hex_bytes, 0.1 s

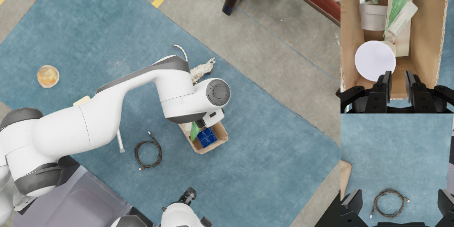R 24 995 -216, 1 100 2, -62 2 -79, 85. L 65 1110 114, -17 98 2, -84 -14 -53, 18. Camera 1307, 0 100 7, 100 0 0

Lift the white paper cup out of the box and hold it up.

8008008008008008000058097EA7FE800800800C88
